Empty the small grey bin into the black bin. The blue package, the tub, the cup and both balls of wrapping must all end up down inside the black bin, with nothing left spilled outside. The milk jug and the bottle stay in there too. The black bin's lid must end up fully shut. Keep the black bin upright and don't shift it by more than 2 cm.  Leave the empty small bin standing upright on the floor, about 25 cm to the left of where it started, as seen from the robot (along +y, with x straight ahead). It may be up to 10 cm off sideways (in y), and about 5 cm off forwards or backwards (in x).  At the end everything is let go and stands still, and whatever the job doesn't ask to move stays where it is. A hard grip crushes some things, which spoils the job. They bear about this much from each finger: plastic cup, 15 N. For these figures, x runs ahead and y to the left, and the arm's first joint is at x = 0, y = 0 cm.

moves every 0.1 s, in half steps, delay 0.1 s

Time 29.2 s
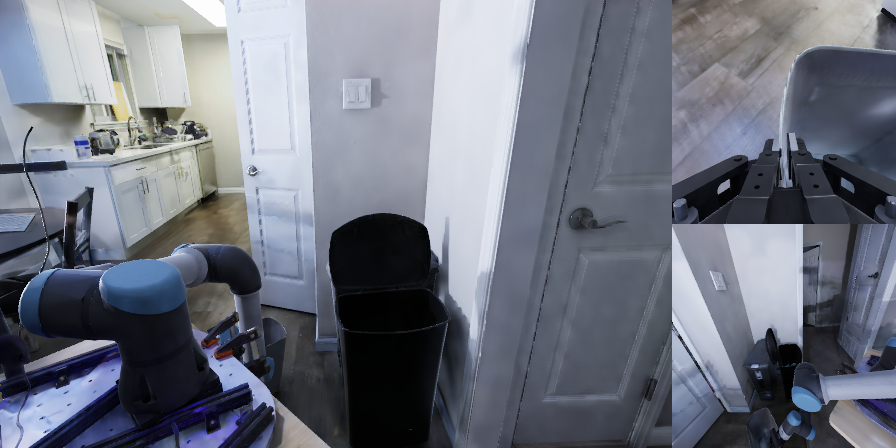C519 R375733533466574558579490560005

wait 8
R502510502
R502522502502500498496
R502530502504500496496
R500536498
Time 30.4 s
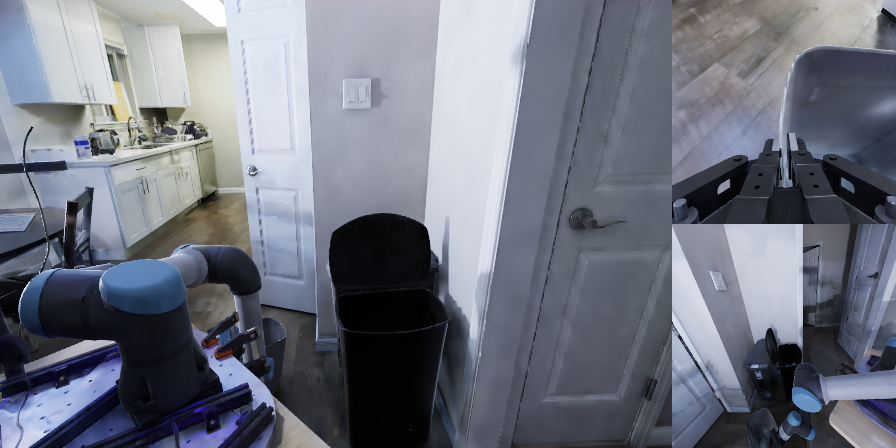C519 R375733533466574558579489560005

R500538496
R499532494
R499528494
R499520494500500498522
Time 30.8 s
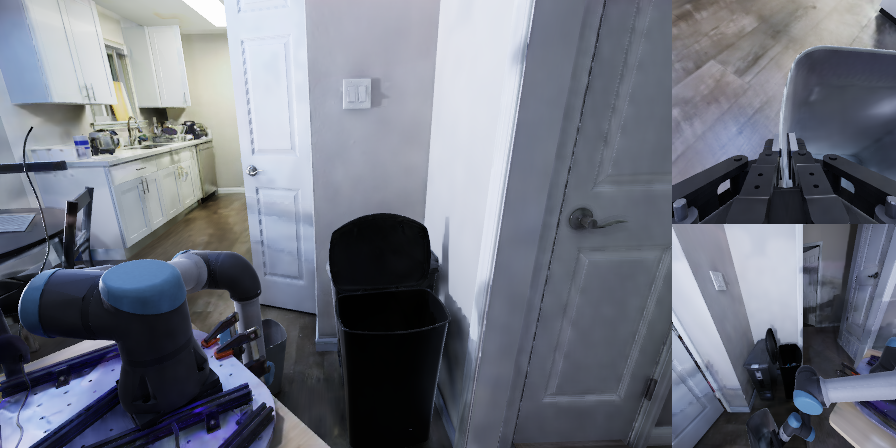C519 R375737534467573559579488560005

R499516494498500500522
R499500490498500500540
R501486488498498500540
R501474486498498500534
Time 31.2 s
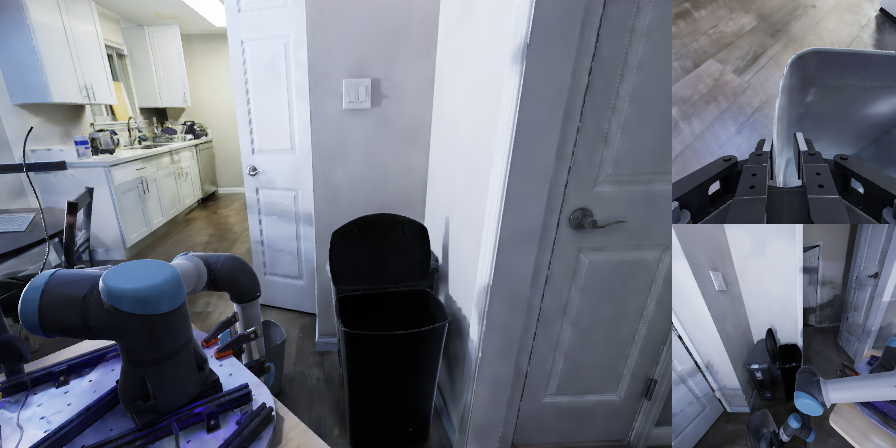C519 R375738534467573559579487560022

R503470488500498500524
R503464488500500500520
R505462488500500500516
R507458489500500500510
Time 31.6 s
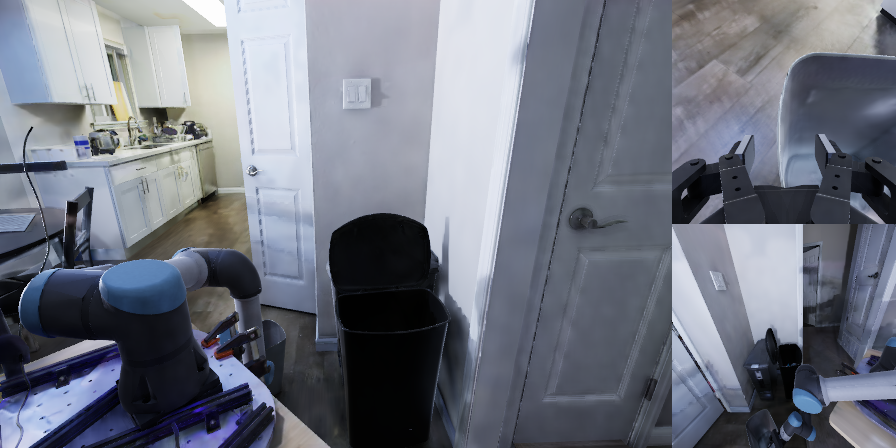C519 R375734532466574559579488561050

R507454489500500500510
R507454487
R507456489
R505468490
